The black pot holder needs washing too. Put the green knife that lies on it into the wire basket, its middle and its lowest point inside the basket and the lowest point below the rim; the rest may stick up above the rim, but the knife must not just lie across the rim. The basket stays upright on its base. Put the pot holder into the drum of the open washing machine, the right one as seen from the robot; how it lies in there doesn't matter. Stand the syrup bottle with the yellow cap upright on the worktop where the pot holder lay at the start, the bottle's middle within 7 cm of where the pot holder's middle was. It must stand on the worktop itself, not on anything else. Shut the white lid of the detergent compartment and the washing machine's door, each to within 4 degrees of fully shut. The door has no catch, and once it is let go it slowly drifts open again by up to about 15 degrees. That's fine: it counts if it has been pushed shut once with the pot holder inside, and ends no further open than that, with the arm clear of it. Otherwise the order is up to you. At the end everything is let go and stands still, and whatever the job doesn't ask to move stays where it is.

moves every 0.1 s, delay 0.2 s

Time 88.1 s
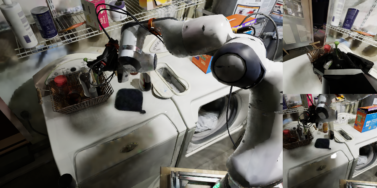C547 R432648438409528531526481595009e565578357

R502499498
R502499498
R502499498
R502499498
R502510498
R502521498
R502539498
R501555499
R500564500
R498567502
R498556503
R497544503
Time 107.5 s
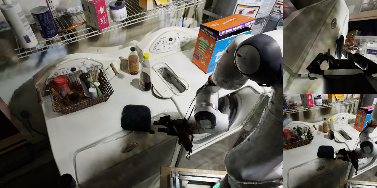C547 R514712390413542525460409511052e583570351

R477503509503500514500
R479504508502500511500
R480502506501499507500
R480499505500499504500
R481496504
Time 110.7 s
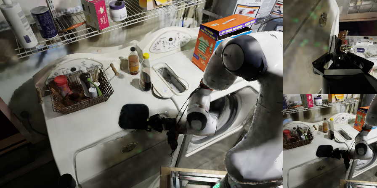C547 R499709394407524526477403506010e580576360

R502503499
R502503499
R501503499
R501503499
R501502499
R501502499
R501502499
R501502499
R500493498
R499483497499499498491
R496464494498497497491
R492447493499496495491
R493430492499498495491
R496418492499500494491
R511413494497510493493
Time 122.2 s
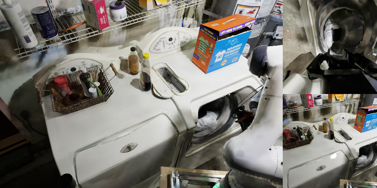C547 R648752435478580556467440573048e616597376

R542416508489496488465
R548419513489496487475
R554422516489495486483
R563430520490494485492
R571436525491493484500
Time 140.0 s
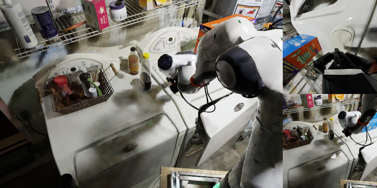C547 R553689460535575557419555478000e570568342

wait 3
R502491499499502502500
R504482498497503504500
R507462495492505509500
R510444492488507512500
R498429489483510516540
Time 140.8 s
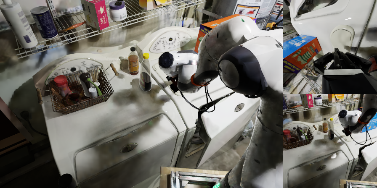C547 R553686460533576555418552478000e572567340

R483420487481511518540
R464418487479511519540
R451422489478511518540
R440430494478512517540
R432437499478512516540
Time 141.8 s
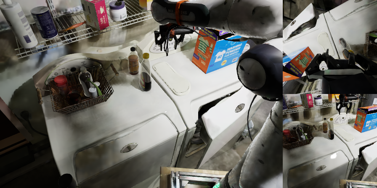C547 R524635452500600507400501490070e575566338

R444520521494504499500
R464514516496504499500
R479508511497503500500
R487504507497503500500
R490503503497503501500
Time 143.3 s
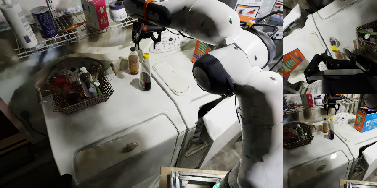C547 R504641458501600500400501494070e559578352

R501500498
R501500498
R501500498
R501500498
R501500498
R500510503502500501500
R498519509504500501500
R498533511504500501500
R498544509504500500500
R498541507503500500500
R498535505
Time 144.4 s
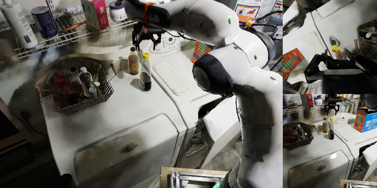C547 R504646460500600502400500495070e559579352

R498522504503499500460
R498511504503499500460
R498504504503499500460
R499502504503499500460
R499502504503499500460
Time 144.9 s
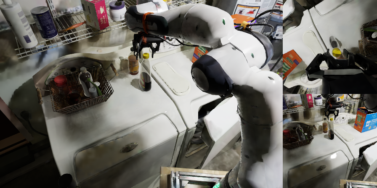C547 R504656460500600502400500495049e558579353

R499502504503499500460
R500502503502499500465
R500502502502500500465
R501502502502500500465
R501502502
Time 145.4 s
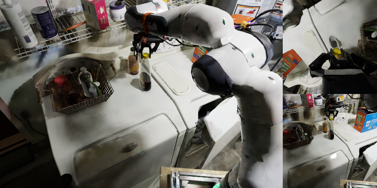C547 R503656461500600503400500495035e558579352

R502502501
R502502501
R501502501
R501502501
R501502501
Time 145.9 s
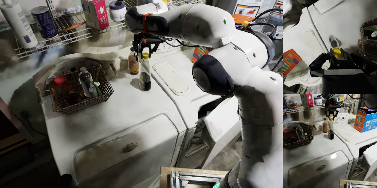C547 R503656461499600504400500494035e558578352

R501502501
R501502501
R501502501
R501502501
R501502501
R501502501
R501502501
R501502501
R501502501
R501502501
R501502501
R501492501
R501481501
R493469493
R485456484
R471456469
R460458455
R457465449
R459472447
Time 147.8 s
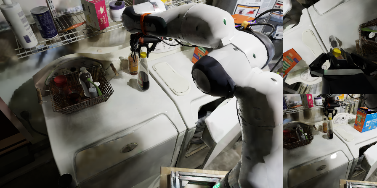C547 R497652457500600506400501494035e557578349

R468478451
R476481456
R481485463
R483487467
R489493476
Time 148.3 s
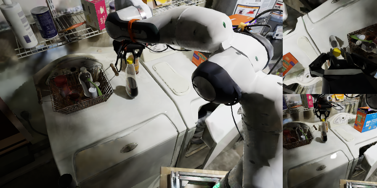C547 R482651441501600505400502494035e555576344

R494498484
R499493490
R502487494
R502482494
R501483495
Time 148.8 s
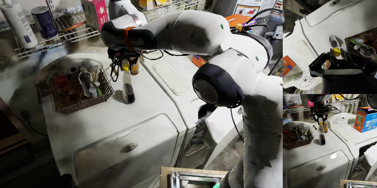C547 R479656436502600505400502494035e554575342

R501482495
R501482495
R501483495
R501485495
R502490496
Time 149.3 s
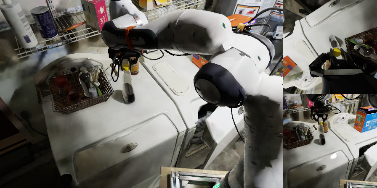C547 R479654436500600505400501494035e555574341

R503496497
R502500498
R501503500
R500503501
R499502501
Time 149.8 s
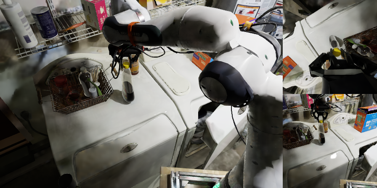C547 R479651435499600505400500495035e557573340

R498501502
R498501502
R498501502
R498501502
R498501502
R498501502
R498500502
R498505503
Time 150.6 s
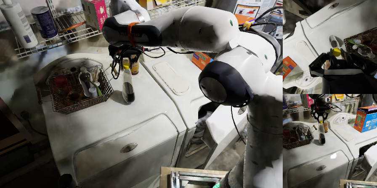C547 R480652434500600504400500495035e557573340

R498510503
R498514503
R498515503
R498512503
R498507502
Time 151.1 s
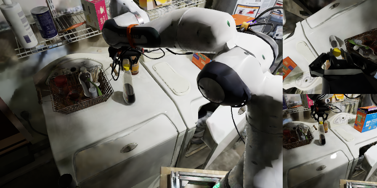C547 R480654434501600503400501495035e556574341

R499503502501500502540
R499503501501500502540
R499503501501500502540
R499503500501500501532
R501504499500500501524
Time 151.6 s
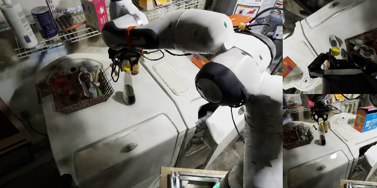C547 R479655435501600504400501495051e556574341

R502505498499500501515
R502505497499500500507
R502504497
R501502497
R500501498
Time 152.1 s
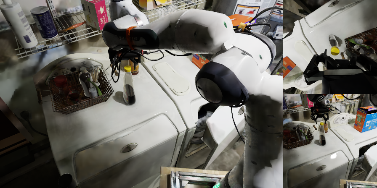C547 R479656436501600505400501495075e556574341

R499500498
R499499498
R499499498
hold
hold
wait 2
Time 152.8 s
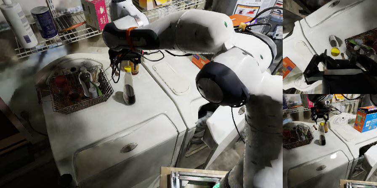C547 R479656435500600504400501495075e556574341

hold
R500491500
R500481500
R504464496
R508449491
R520446479
R531449468
R533462468
R531475470500500497500
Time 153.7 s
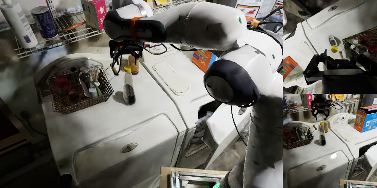C547 R481643432498600504400498494075e561570338

R523489479500500497500
R517498488500501496500
R511503494501501496500
R508504499501501496500
R506502501501501496500
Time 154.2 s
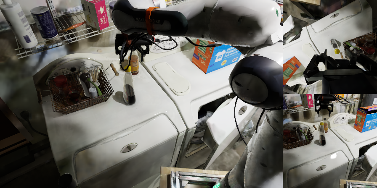C547 R488634424496600503400496493075e570565332

R505500502502501496500
R504499502501501497500
R503499501
R502499500
R502499501
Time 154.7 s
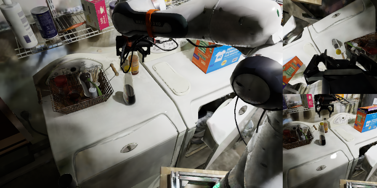C547 R489635423499600504400499494075e570565331

hold
hold
R500499502
R499498502
R499499501
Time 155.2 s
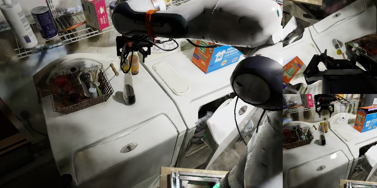C547 R490635423500600504400500494075e570565331

R498499501
hold
hold
hold
R499501501
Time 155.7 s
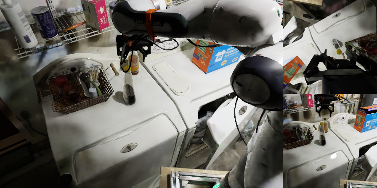C547 R490635423500600504400500494075e570565331

R499501501
R499501501
hold
hold
hold
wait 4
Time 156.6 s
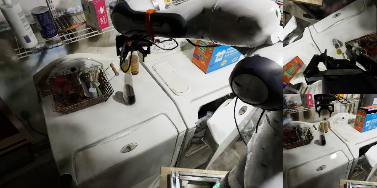C547 R490635424500600504400500494075e570565332

hold
hold
hold
hold
hold
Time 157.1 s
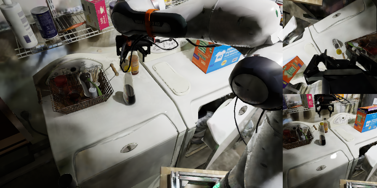C547 R490635424500600504400500494075e570565332

done
